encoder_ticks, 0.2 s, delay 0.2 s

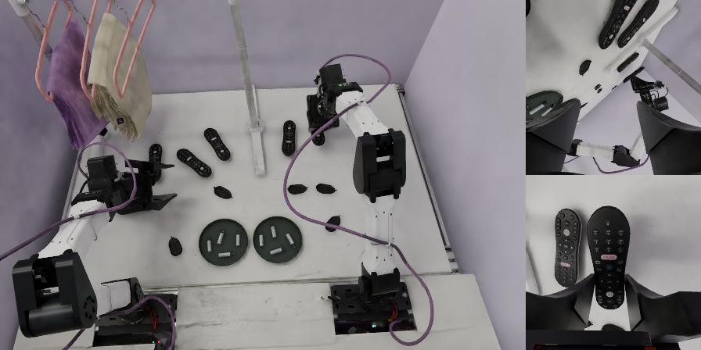R joints 7 131 113 -45 -4 6, 521 -223 76, 45 14 -88, 7 -99 -12, 40. L joints 6 72 38 -16 31 -84, 315 221 133, 60 -46 -65, 73 -1 68, 80. Camera -166 -26 967, 50 -1 -86, -5 -100 -1
2126,3542,3338,1536,1997,2113,40,2118,2870,2483,1865,2404,1089,80

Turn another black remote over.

2143,3302,2935,2058,1760,2466,26,2078,2902,2384,2294,2610,1075,80
